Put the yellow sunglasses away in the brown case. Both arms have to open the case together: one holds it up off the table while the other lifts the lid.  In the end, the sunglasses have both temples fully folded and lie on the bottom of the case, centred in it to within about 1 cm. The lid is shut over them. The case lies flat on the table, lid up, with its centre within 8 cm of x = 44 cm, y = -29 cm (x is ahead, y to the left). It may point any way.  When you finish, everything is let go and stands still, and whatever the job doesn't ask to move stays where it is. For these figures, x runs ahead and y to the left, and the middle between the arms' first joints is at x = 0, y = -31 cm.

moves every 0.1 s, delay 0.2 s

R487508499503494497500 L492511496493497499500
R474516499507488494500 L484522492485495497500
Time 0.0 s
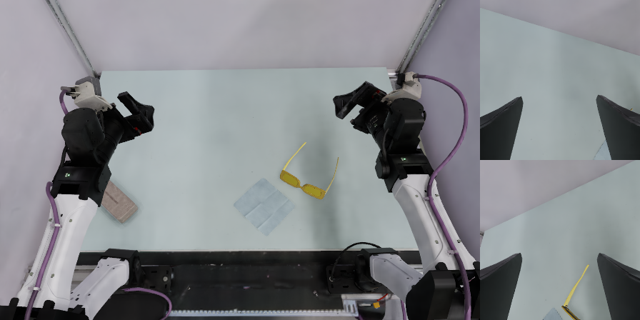C560 R566665387488521597584554499087 L434657379508524597592462502087

R451528497513477489500 L470541486473491495500
R434529497520469485500 L460552481464487492500
R424525499527463482500 L457557477459486490500
R422520501531461482500 L460560472456487489500
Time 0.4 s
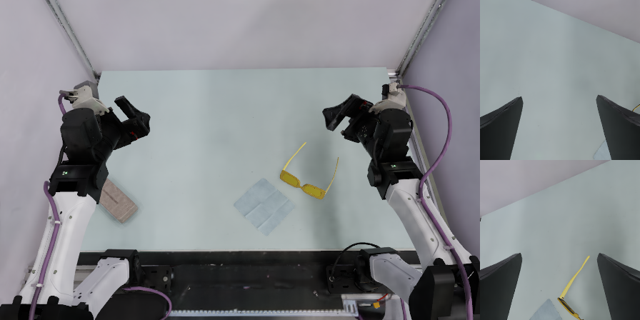C560 R556678384474522594586549512087 L425668377499543590591462519087

R421515501534461482500 L462562469455487488500
R421510500536460484500 L463562468455487488500
R420508498538459485500 L463559467455487489500
R421509497538459486500 L463557468456488490500
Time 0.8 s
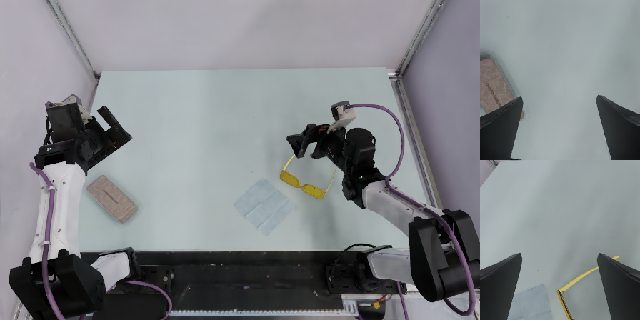C560 R533696383442517580580531551087 L410689370492579561580469551087

R421511495538459486500 L464553470460489491500
R419508497538458487500 L465550471462490493500
R426499501537462490500 L472540475470493495500
R436497501534467492500 L477530480477495497500
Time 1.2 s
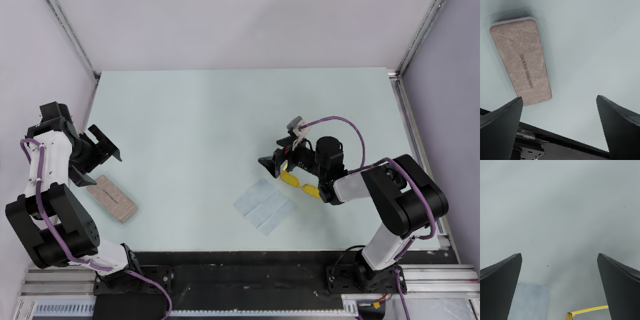C560 R511712380417515554555508583087 L399710363497598521568487572087

R453495499527475495500 L484517485485497498500
R465496498521481496500 L487508489489498499500
R477492500515487499500 L491501493493500500500
R485490501511492500500 L494497495496501500500
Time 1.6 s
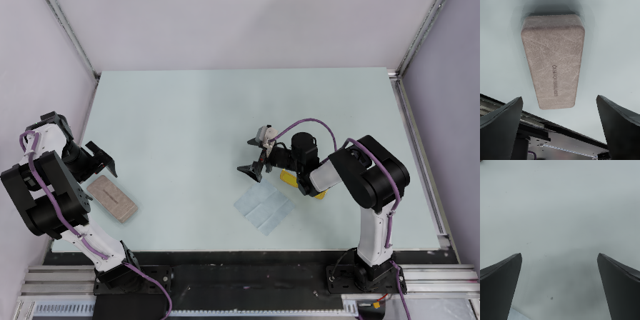C560 R496715380406513532530485594087 L393720358501600501564499577087

R489490501508495501500 L497496495497501500500
R491491501506496501500 L497495496
R491491502506497501500 L497495496
R491491502505497501500 L497495496
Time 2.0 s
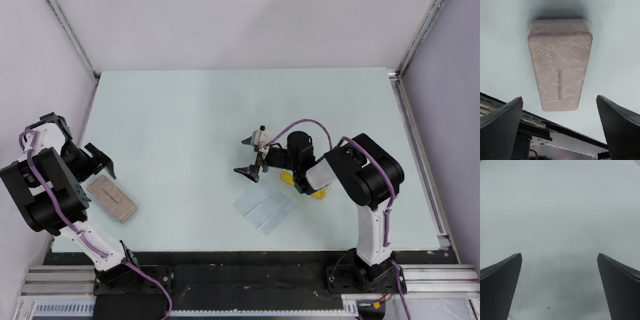C560 R494715380405512529526480594087 L393721358500600500564500577087

R492492502504498501500 L498496496
R495495501503498501500 L499498496
R498498501 L500500497
hold
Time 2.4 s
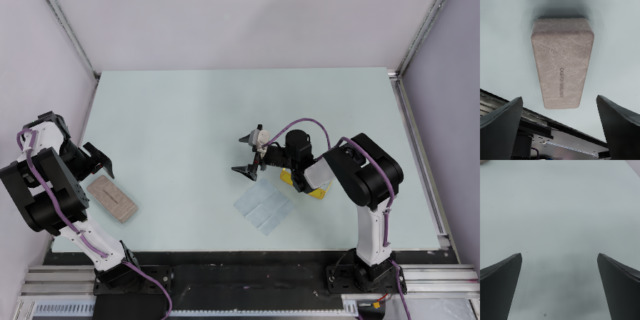C560 R492713380404510527524477594087 L392719358500600499564501577087

hold
R501497501
R501498501
hold
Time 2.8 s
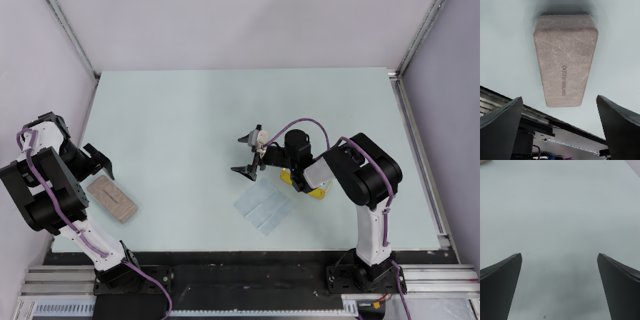C560 R492713380404510526523476594087 L392720357501600497565502576087

hold
hold
hold
hold
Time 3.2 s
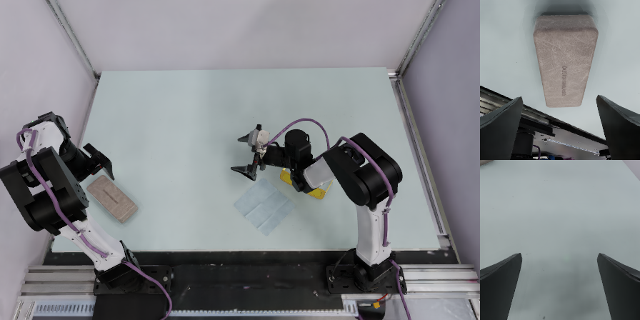C560 R492713380404510526523475594087 L392720357501600497565502576087

L505512500
L509522499500501500500
L509525499
L510528497
L508527500
L508526500
L508525500
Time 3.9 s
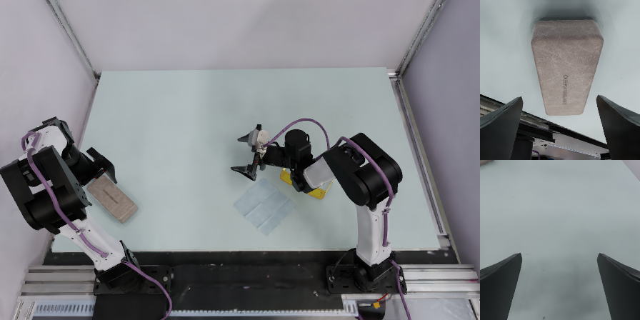C560 R492713380404510526523475594087 L393726356501600497565502576087

L507520500
L507518500
L507516500
L507516499
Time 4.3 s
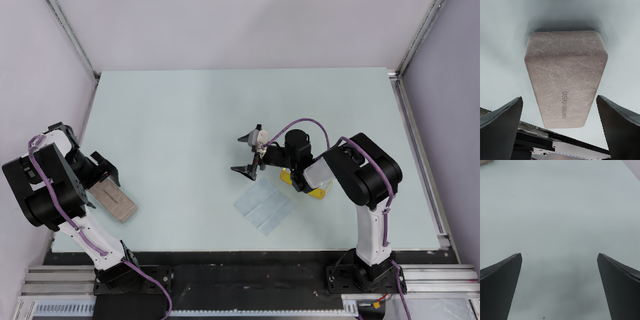C560 R492713380404510526523475594087 L393730357500600498565502576087

L507517498
L508516497
L508513497
L508510497
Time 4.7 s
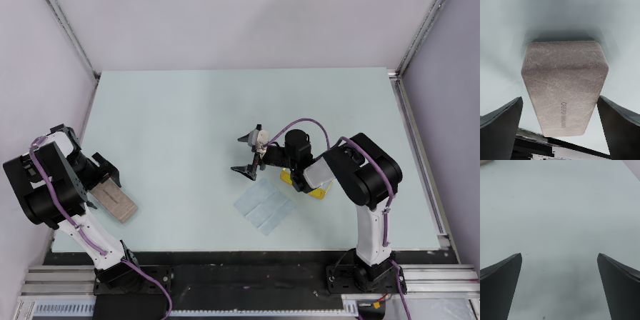C560 R492713380404510526523475594087 L393733357500600498565501576087

L508508497
L508507496
L508507496
L508507496
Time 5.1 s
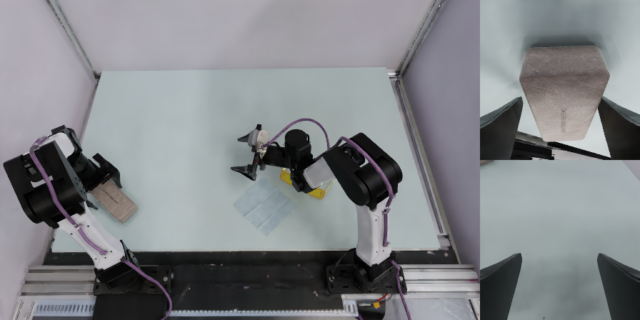C560 R492713380404510526523475594087 L393734357500600499565501576087

L507506496
L505504498
L502502499
hold
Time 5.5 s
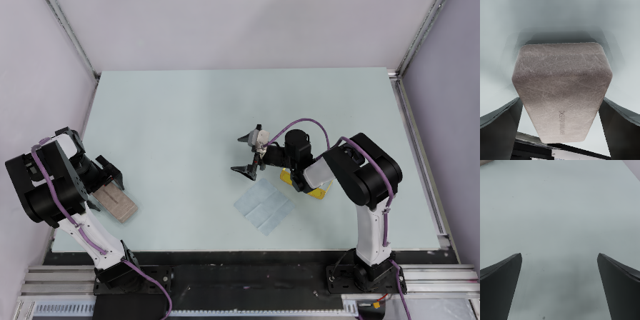C560 R492713380404510526523475594087 L395736356501600497565502576087

hold
hold
hold
L500500500500501500460
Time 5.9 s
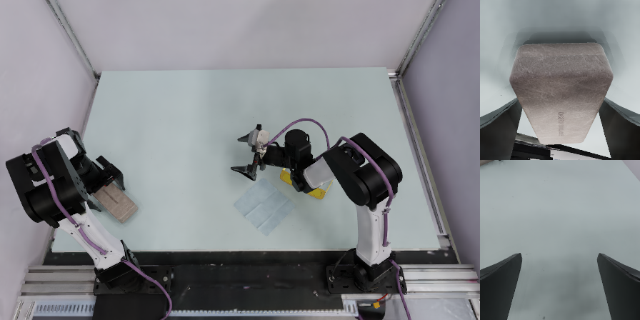C560 R492713380404510526523475594087 L395736356500600497565502576087

L500500499500501500460
L500499500500501500460
L500499499500501500460
L500499499500501500460
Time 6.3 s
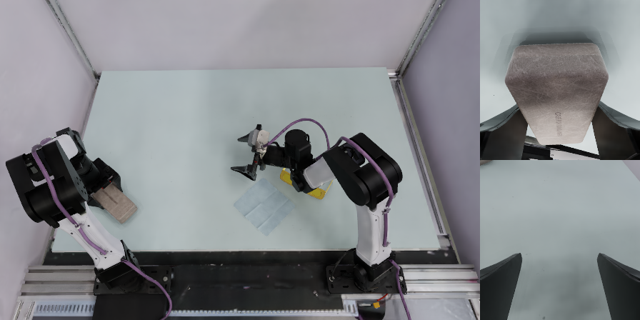C560 R492713380404510526523475594087 L395736356500600498565502576067

L500499499500501500460
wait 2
L504495502500500500490
L509490504500499499490
L520482509501497498490
L529474514502495496490
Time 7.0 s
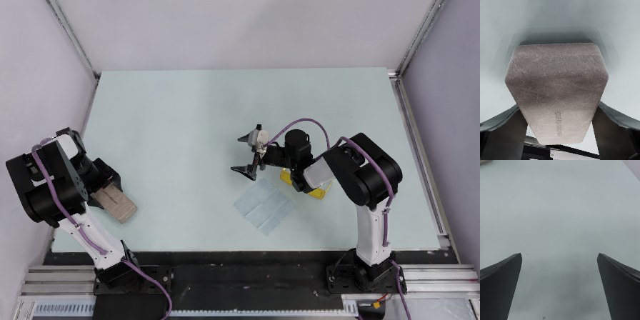C560 R492713380404510526523475594087 L395736357500600497565502576067

L541468522504492494490
L547462530506488493490
L557461536508485492490
L565463538507482490490
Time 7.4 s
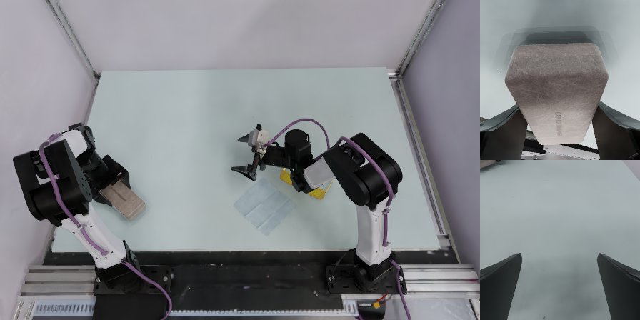C560 R492713380404510526523476594087 L405732360503600496564501576067

L570465538507480488490
L571465539507479486490
L571467541507478486490
L571468542507478485490
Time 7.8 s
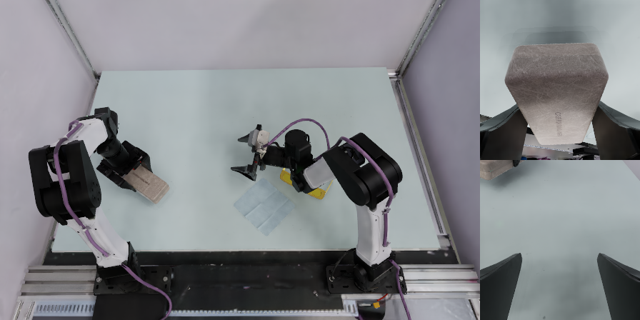C560 R492713380404510526523476594087 L425726369510600501556494582067

L573472543506478485490
L573478544506479485490
L565485542505480486490
L557488540505482487490
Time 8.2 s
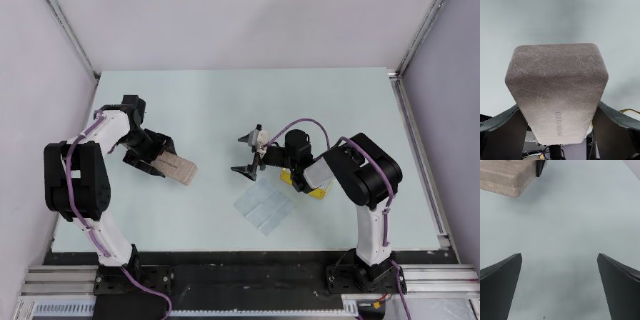C560 R492713380404510526523476594087 L446720378518598507543485589067

L542488534505484489490
L532486531506487490490
L521486526506491492490
L514486522505494493490
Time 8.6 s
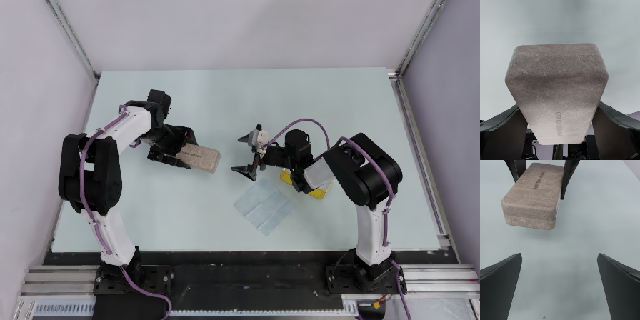C560 R492713380404510526523476594087 L458721383523597510532483593067

L510486519505496494490
L509487516504497494490
L509487515504498495490
L508487514504498495490
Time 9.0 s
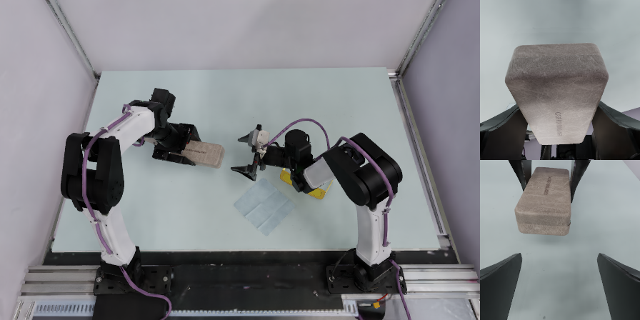C560 R492713380404510526523476594087 L460721385524596512527481594067

L507488513504498495490
L505492508503499497490
L503497503
L501498501
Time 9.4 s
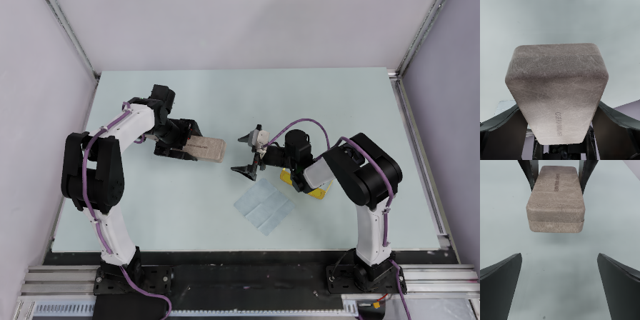C560 R492713380404510526523476594087 L462718388528595516524477594067

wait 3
R490501502
R483501504
R481501505
R477502507
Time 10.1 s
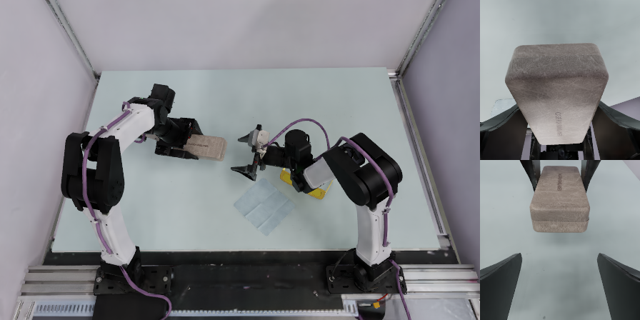C560 R491713380404510526523475594087 L463718389528595516524477594067

R479506508
R481511508497501498500
R485512507496501498500
R485511506496500498500
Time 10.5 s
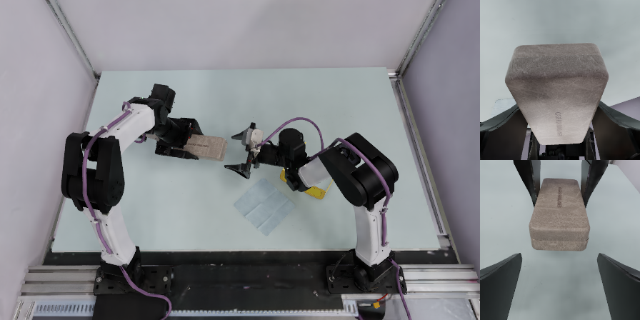C560 R487711381404508525522473594087 L463718389528595516524477594067

R486511506496500499500
R485512506496500499500
R484512505496500499500
R486511504497501498500
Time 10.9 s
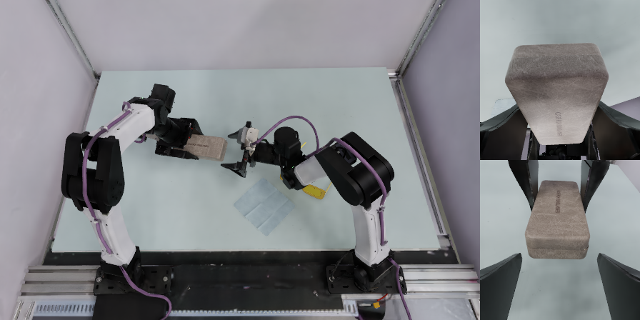C560 R484711382404508525522473594087 L463718389528595516524477594067

R489510503497501499500
R491509503497501499500
R493509504497500499500
R493509504497500499500
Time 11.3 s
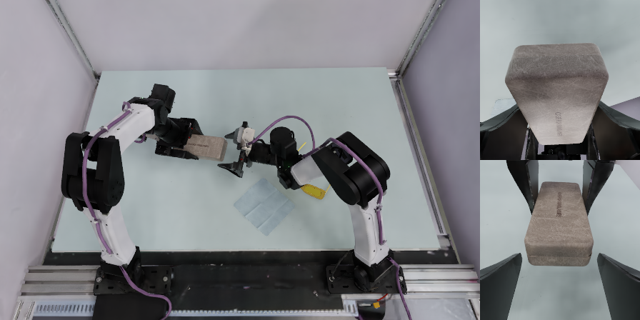C560 R482712382404508526523474594087 L463718389528595516524477594067

R493509503497500499500
R494509502497500499500
R496506499
R498502500
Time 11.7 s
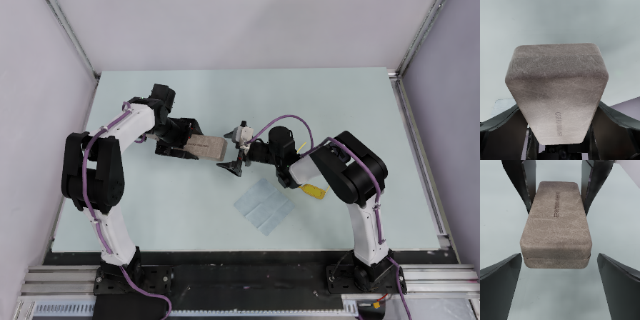C560 R481714383404509526523475594087 L463718389528595516524477594067

hold
hold
hold
hold
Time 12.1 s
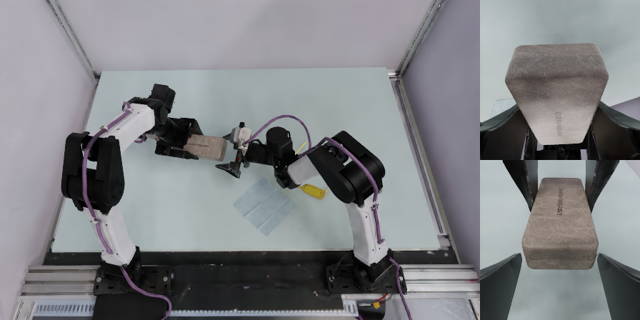C560 R480714383404510525522476595087 L463718389528595516524477594067

hold
R501500500500500500460
R501500500500500500460
R500500500500500500460
R500500500500500500460
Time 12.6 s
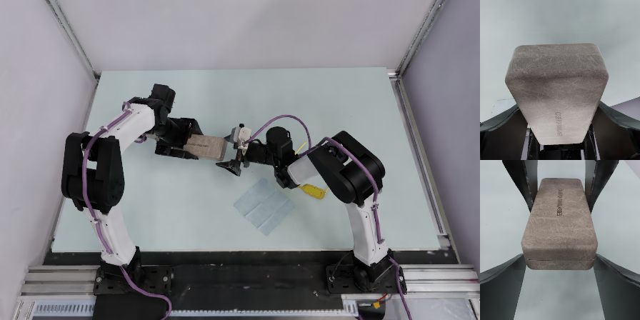C560 R480714383404510525523476594067 L463718389528595516524477594067

R500500500500500500460
R500500500500500500460
hold
hold
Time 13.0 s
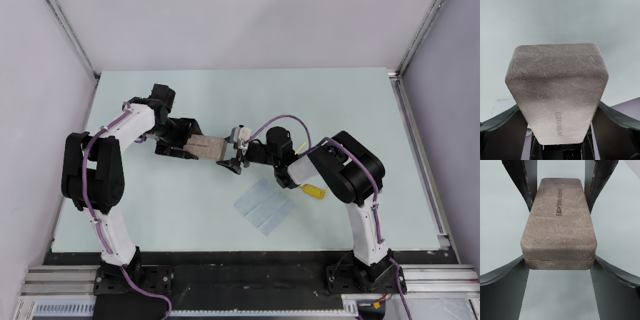C560 R480714383404510525523476594067 L463718389528595516524477594067

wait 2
L500500500500500500520
L500500500500500500520
L500500500500500500519
R500498500
R500495501
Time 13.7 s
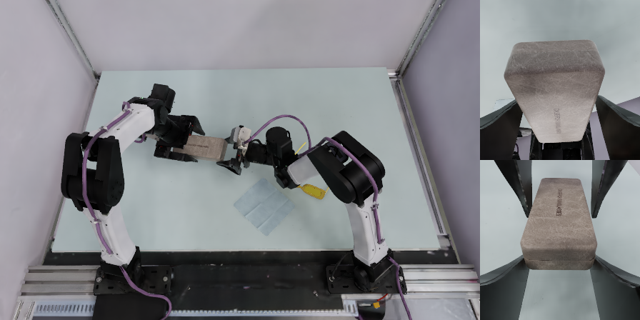C560 R480715383404511525522477595067 L463717389528595517524476594086

R500495501
R500495501
R500495501 L501506501494501501500
R500495501 L502511501488503503500
R500495501 L503514502483504505500
R499497499 L503523498479505506500
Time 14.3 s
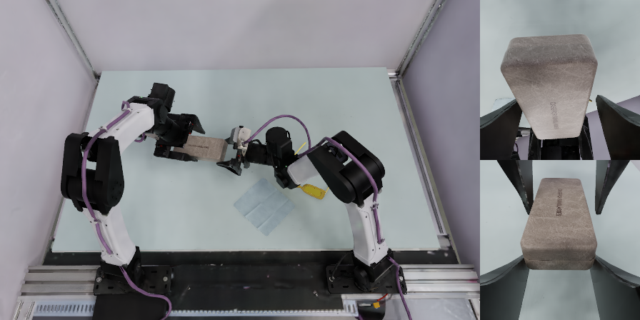C560 R480715384404511526523477594067 L463715391528595517524476594086

R498498496 L503519499483503505500
R497497494501497501490 L501513502488502504500
R497497494501496501490 L500509502493501503500
R497498494501496500490 L499506502496501502500
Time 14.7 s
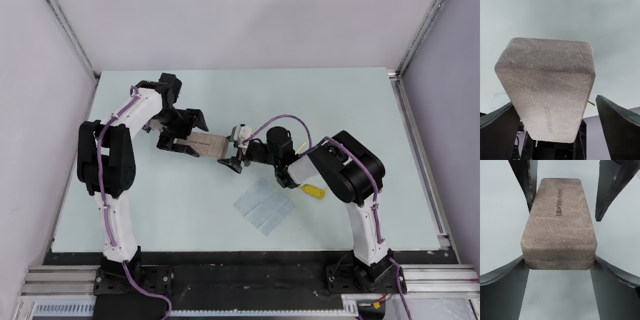C560 R481715385405511529526476594067 L465718393524597502528491595086

R497500493500496500490 L499506502
R497501493499496499490 L499505503
R498501494499497499490 L499504504
R498501495 L499502505
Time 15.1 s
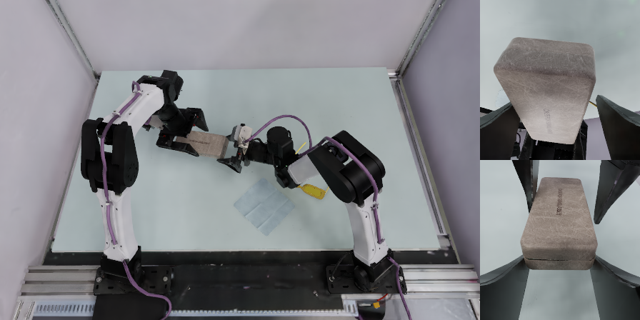C560 R481714385405509528525475594067 L464716392523597499529494595086

R498502495 L498502505
R499502496 L498500505502499499500
R499501496 L497498507505498498500
R499501497 L498499507505498497500
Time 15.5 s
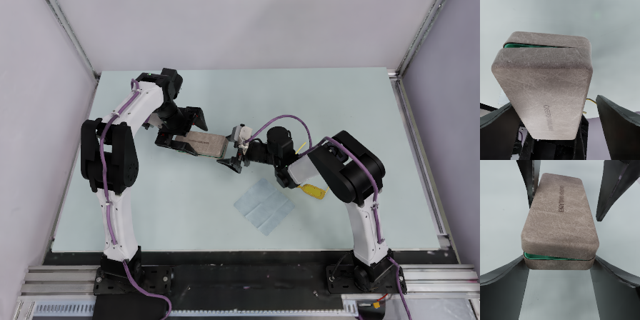C560 R481714384404510527524476594067 L464715391522597498530495595086

R499500497 L499499507505498498500
L500498508505498498500
L500498509505498498500
L500499509505498498500
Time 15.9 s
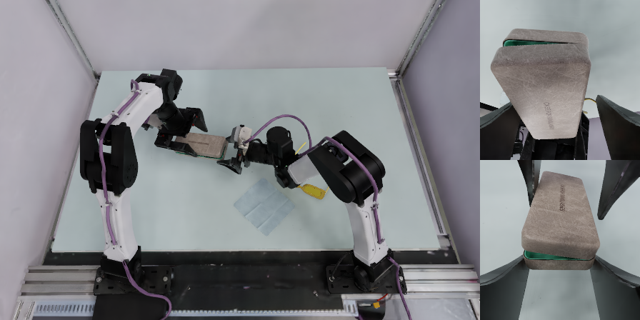C560 R481715384404511526523476594067 L464715391523597498530495595086

L500499509505498498500
L500499509505498498500
L500499509504498498500
L500499509503498498500
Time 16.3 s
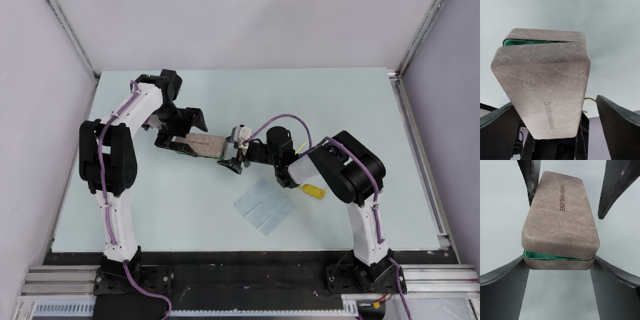C560 R481715384404511526523477594067 L464715391523597499530494595086

L500499508503498499500
L499499507502498499500
R499500498 L499500506
R499500498 L499500505
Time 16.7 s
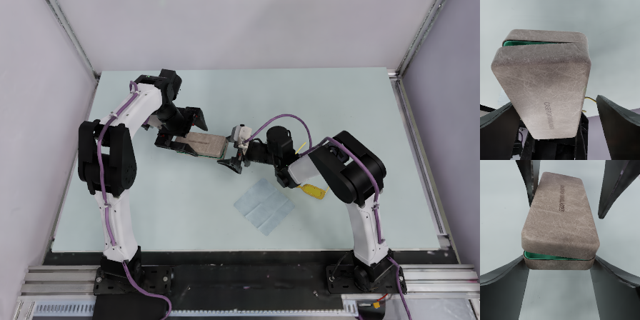C560 R481714384404511527524476594067 L464715391524597501530492595087

R498501498 L499500505
R498501497 L499500504
R499501497 L499500504
R499501497 L499500504
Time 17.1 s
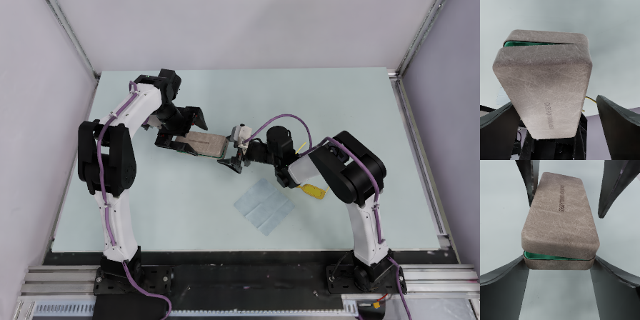C560 R481714384405511528525476594067 L464715392524597501529492595087

R499501497 L500500504
R498501497 L500500504
R499501498 L500500504
R499501498 L500500504
R499501498 L500500504
R499501498 L500500503
R499501498 L500500503
R499501498 L500500503
R499502497 L500500503
R499502497 L500500503
